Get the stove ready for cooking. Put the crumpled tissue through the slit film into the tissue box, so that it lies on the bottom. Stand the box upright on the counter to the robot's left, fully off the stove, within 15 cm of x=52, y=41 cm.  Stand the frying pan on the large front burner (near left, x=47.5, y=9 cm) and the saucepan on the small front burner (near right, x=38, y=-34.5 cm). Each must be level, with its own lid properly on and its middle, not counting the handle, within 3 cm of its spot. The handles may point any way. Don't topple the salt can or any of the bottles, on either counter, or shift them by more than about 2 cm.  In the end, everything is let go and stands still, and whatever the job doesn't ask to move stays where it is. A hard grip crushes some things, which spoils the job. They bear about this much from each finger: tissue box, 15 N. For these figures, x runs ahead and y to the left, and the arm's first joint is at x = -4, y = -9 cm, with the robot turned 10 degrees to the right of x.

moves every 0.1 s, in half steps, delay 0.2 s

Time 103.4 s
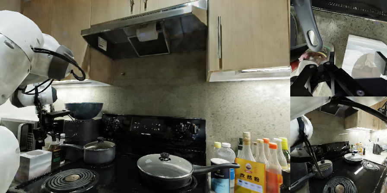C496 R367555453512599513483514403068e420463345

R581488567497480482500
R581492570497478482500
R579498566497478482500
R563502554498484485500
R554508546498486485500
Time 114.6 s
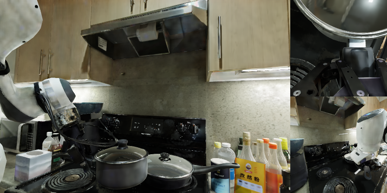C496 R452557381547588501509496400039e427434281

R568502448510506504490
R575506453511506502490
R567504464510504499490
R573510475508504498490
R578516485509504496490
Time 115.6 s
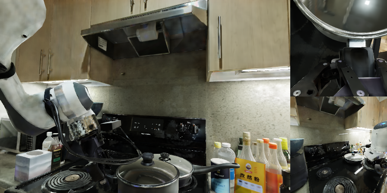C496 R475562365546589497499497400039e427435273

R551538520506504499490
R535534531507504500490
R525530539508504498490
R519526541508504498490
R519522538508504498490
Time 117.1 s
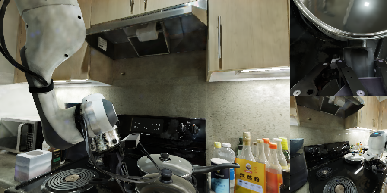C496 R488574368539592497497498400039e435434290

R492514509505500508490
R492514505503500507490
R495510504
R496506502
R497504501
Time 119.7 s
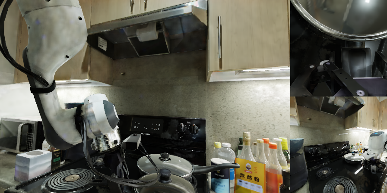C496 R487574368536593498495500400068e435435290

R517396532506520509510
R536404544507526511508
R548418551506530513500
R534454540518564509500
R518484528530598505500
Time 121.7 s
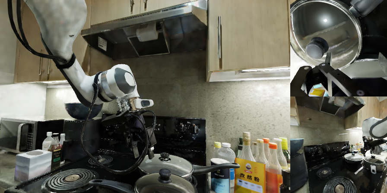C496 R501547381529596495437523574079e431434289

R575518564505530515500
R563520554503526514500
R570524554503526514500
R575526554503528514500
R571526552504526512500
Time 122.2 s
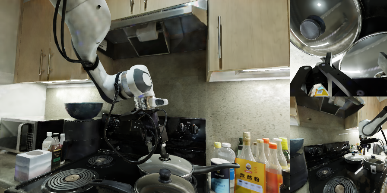C496 R513546390523597494449517585079e441436299

R577530553504528512500
R582534554504530512500
R585536556503530514500
R590540557503532514500
R594544557505532515500
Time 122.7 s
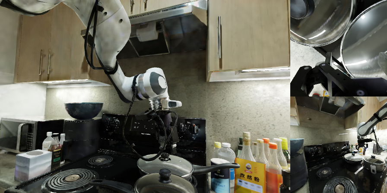C496 R526547398518598494464512593079e451440308

R594546557506532513500
R594546557506532513500
R594546557504532512500
R585544553504528512500
R586546552504528512500
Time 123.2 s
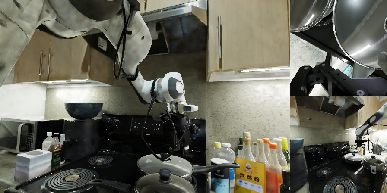C496 R542550406511599496483506598079e463449318

R584546551504528512500
R581544548503526511500
R561540538502520508500
R553538536502516508500
R544536532503514507500
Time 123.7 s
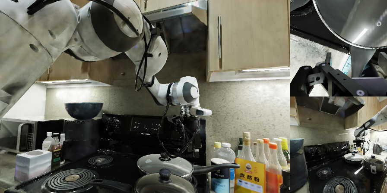C496 R556554413505600497500503600079e474460326

R541534528503514507500
R537532523501512506500
R532532520501510506500
R529532518501508506500
R524532518501508506500
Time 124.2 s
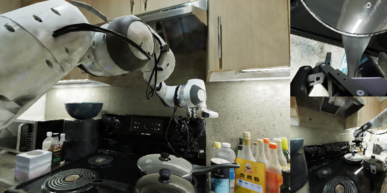C496 R563555417503600499509501600079e479468330

R524532515501508506500
R524532515500508504500
R519532512500506504500
R512530510
R507530507
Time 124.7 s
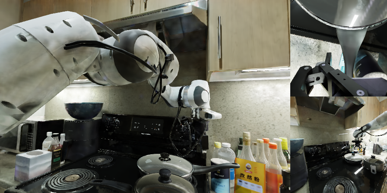C496 R566556419501600500514500599079e482473332

R504528505
R502526504
R503524502
R502516504
R501508503
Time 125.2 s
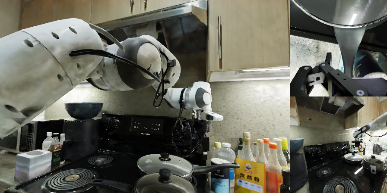C496 R568559420500600500516500599079e484476333

hold
R497496501
R498496499
R499496497
R500498496
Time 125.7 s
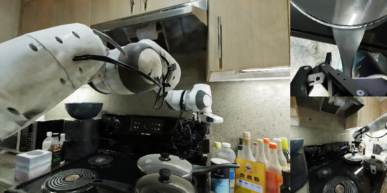C496 R568560420500600500516500599079e484478334

R498498496
R498500496
hold
hold
hold
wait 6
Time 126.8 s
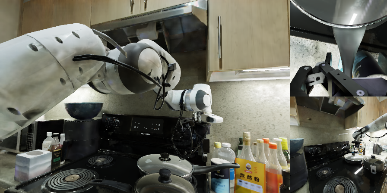C496 R568560420500600500515500599079e484478334

hold
hold
hold
hold
hold
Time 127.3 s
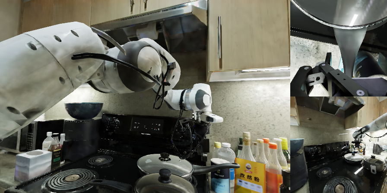C496 R567560420500600499515501599079e484477334

R503500502
R504530500
R507560497
R507560497
R507566500
R507566504
R507556507
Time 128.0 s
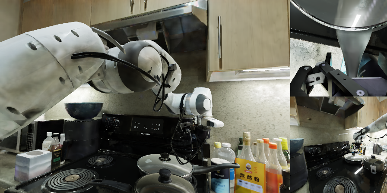C496 R567566418499600499515501599079e484478334

R506546509
R508530510
R508518510
R508512510
R508510510
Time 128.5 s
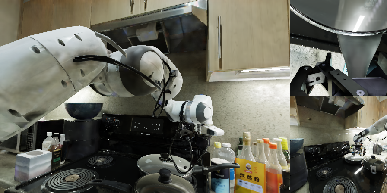C496 R567574418499600499515501599079e485480334

R503510495503510511486
R497510479507520523486
R492510464508528533489
R489506458509532539500
R483504456509534541500
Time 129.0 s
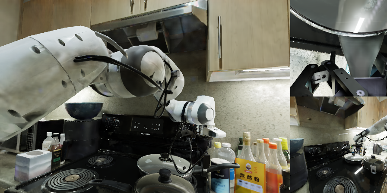C496 R566575416493600502520500598065e486480333

R476502459511536542500
R472502461514536542500
R465502461514536542500
R459500460514534542500
R452496456514534542500
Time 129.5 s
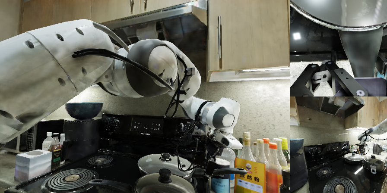C496 R565576409471595516540497592064e492480326

R448492455517534541500
R443490455517534541500
R442490457519534541500
R441492458521532537500
R451496469515522526500
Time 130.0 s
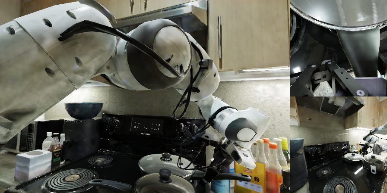C496 R560576402455582536560498580065e496476317

R463498479508512514500
R475498491501504506500
R480496502
R483496504499500502460
R485496505499498502460
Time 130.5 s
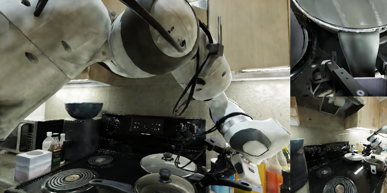C496 R555575397450572548569500572065e496472310

R486496503499498502460
R487498501499498502460
R487498499499498502460
R488498500499498502460
R489498498499498502460
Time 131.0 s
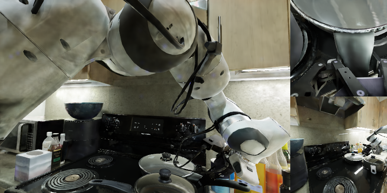C496 R555575398451572549570499572050e496471310

R491498499
R491498499
R494498498
R494498498
R497490512505500508490
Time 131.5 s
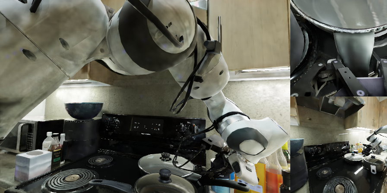C496 R554575398450572549569499572050e495471310

R497482527510500514490
R500444531510500514490
R502408534509500513490
R510408530508502510490
R516416527506502509490
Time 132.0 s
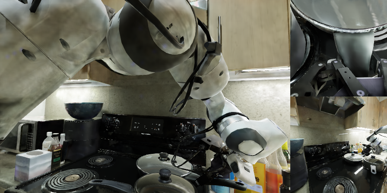C496 R552575399448571548568500573050e495471310

R517434518506504506490
R515440517507504507490
R515442517507504507490
R515442517507504507490
R514446516507502507490
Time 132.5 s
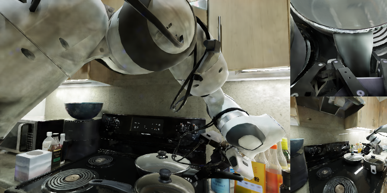C496 R552571400447570548568501573050e495471310

R512456515507502504490
R507472511507502504490
R502488508
R497500505
R496506502
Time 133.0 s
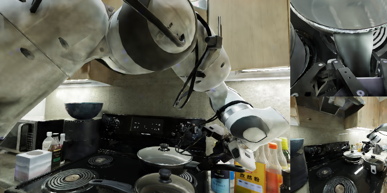C496 R554563402446567550569501573050e495471310

R497508501
R499508502
R500506500
R500504500
hold
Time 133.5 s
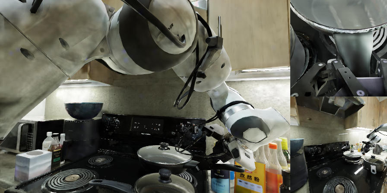C496 R554563402445567551569501573050e495471310

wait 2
R473498509501494498490
R443496519501486498490
R424494523499482497490
R407494524498476496490
R400492520496474495490
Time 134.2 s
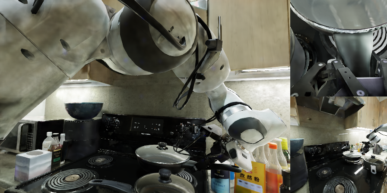C496 R550563404444565551567501574050e495471310

R404492513496474495490
R402492505494474494490
R403494500495472492490
R411496496495474492490
R406498495495472492490
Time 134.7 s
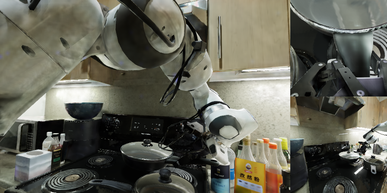C496 R534562412437564544557500582050e491468313

R404500494495472492490
R407502494495472492490
R405504492494472491490
R405504492494472491490
R407504491495472492490
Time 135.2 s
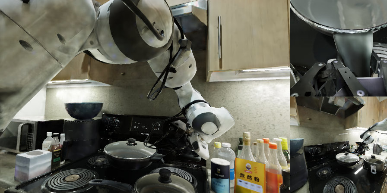C496 R517561416431564535545500589050e487464316

R407506491495472492490
R405508490495470492490
R405510490496470491490
R426508486496474491490
R426510486496476491490
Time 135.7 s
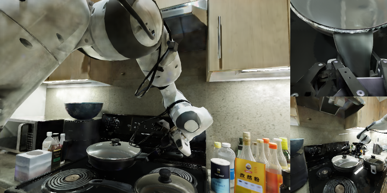C496 R498562419427564524532500595050e482461319

R426510486496476491490
R418512488498474492490
R439512488499478490490
R435516490497476489490
R433518491497476489490
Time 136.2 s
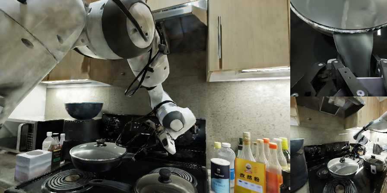C496 R482562421424563515519500598050e478460322

R440518490499478490490
R432524492499476490490
R434526492499476490490
R437528491500476488490
R451528491499480490490
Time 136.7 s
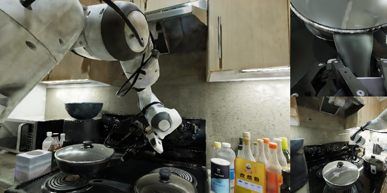C496 R468564422423563506508501600050e475460325

R469534490499484490490
R485540490501486491490
R494542491501488491490
R498542492500490493490
R500540493500490493490
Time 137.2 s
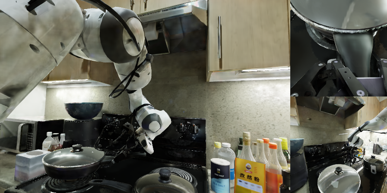C496 R458567422423564500500501600050e473460327

R499538494500490493490
R499534494500490493490
R503534495501490479490
R509532494501492465490
R508526491501492468490
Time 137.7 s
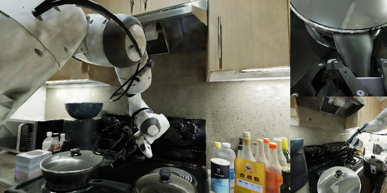C496 R457572422424565499499501600050e473461329

R507516485500492474490
R512520481498494477490
R516526482497496479490
R516530482496496481490
R516530482496494481490
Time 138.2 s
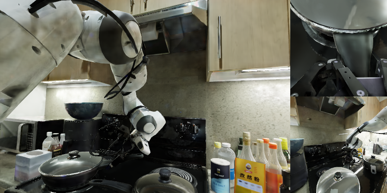C496 R456572424428569499497499600050e471460329

R516528482497494482490
R514522485498494485490
R511514486499496490490
R509508489499496494490
R506508490
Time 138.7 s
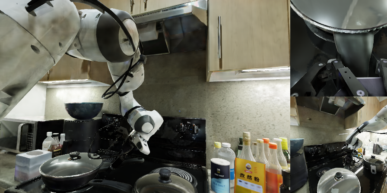C496 R457575423433574498496500600049e469459329

R504508493
R502508497
R502508497
R502508497
R502508497499500502529
R502508497499500502529
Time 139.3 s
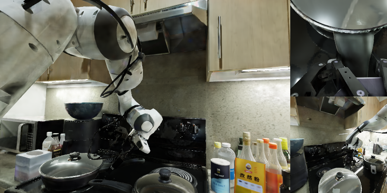C496 R458575422435576497495500600049e468458329

R502508497499500502529
R497502505501502503521
R493494515502500504513
R492492516
R492492516
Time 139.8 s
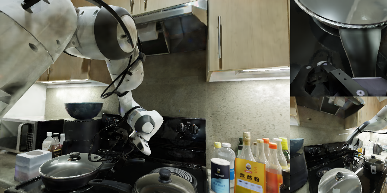C496 R459577420435576495495502600077e468458329

R493494515
R495496511
R497498508
R498498506
R498498503
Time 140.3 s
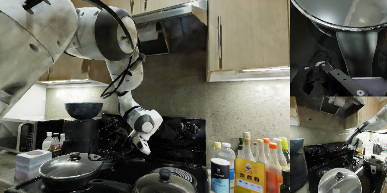C496 R458576421435576496494501600078e468458329

hold
R503486499
R507476500
R517450499
R525430497
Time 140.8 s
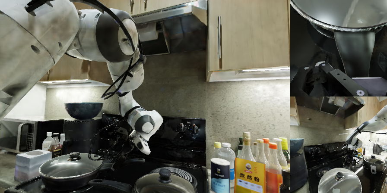C496 R458575422434575496494501600078e469458329

R525394494
R517366492
R508358491
R502362489496504495500
R499408487496504495500
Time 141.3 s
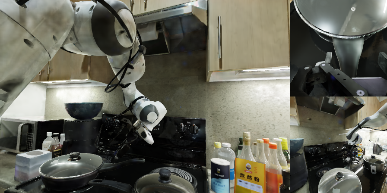C496 R461561423433574496493499600078e467456326

R499450487496506495500
R500484488497506498500
R500500488497506498500
R500504488496506500500
R500504488496506500500
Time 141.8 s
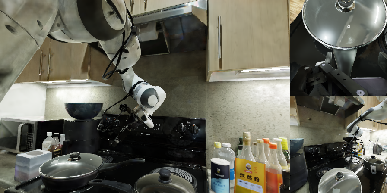C496 R461546423434575496493499600078e463450322

R499502490
R500500493
R499498494
R499496497
hold
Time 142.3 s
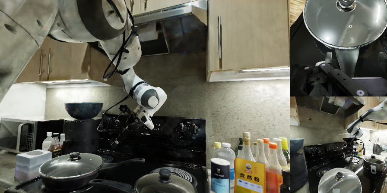C496 R461547422433574496495501600078e463450322

hold
hold
R502504504
R502504504
R502504504
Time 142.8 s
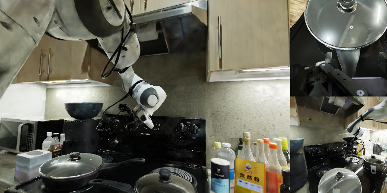C496 R461546421434575496495501600078e462449321

hold
hold
hold
hold
hold
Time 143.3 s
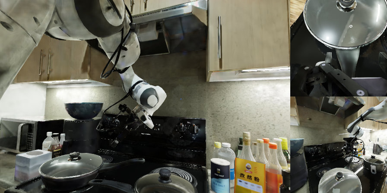C496 R461546421434575497496501600078e462449321

hold
hold
hold
hold
hold
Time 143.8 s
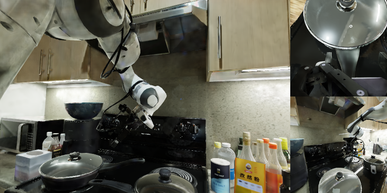C496 R461546422434575497496501600078e462449321

hold
hold
hold
hold
hold
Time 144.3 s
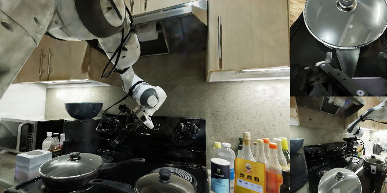C496 R461546421434575496496501600078e462450321

done
